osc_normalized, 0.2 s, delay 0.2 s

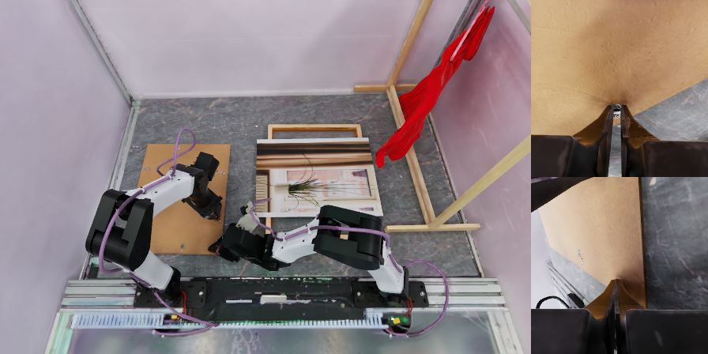R 135 197 15, 45 68 -58, -13 -59 -80, 0. L 237 200 17, 12 4 -99, 75 -66 7, 8. Camera -163 10 952, 50 3 -87, 0 -100 -3

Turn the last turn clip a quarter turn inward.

[0.000, 0.000, 0.000, 0.000, 0.000, 0.000, 1.00, -0.014, 0.005, 0.000, 0.000, 0.002, 0.230, 0.90]
